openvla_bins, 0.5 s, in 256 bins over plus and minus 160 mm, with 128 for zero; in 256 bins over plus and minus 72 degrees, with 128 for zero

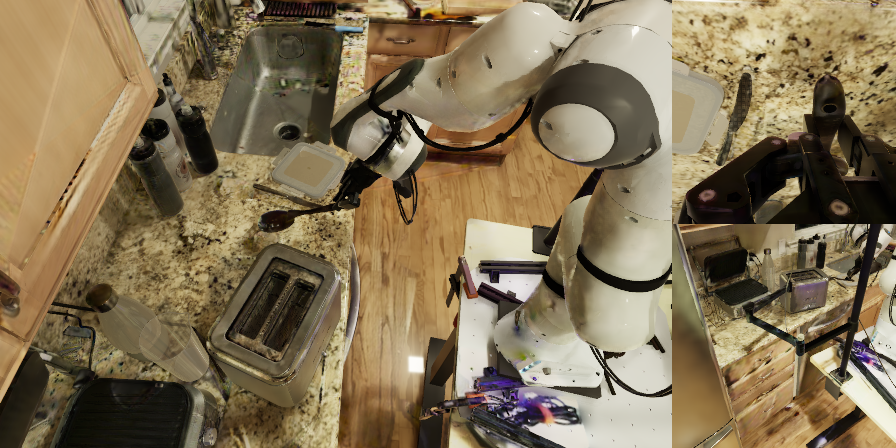R 5 -53 1033, -47 53 71, -3 79 -61, 22. Camera 934, 0 -57 -82

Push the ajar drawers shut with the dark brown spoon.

60 121 172 134 134 161 0
